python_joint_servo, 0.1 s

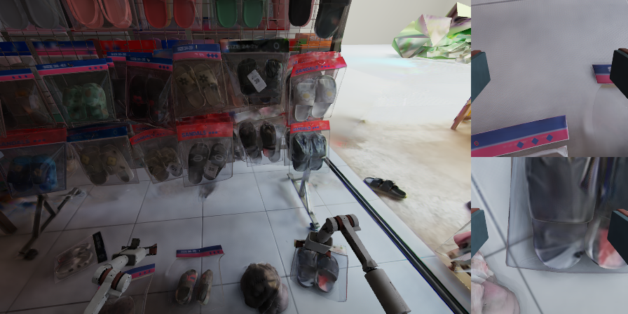R joints 127 -78 -107 -62 16 82 28, 632 -325 138, 24 -2 -97, -31 -95 -6, 78. L joints -80 -89 102 -102 14 47 -17, 638 402 187, 73 2 -68, 1 -100 -2, 78. Torso joints 43. Base. Camera 108 1 1015, 83 1 -55, 1 -100 0
right.servo_j([2.213, -1.362, -1.868, -1.080, 0.281, 1.426, 0.482])
right.gripper.move(0.078)
left.servo_j([-1.396, -1.545, 1.773, -1.785, 0.240, 0.815, -0.292])
left.gripper.move(0.078)
torso.move(0.043)
base.move(0.000, 0.000, 0.000)

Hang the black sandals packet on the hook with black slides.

right.servo_j([2.256, -1.363, -1.923, -1.034, 0.283, 1.496, 0.558])
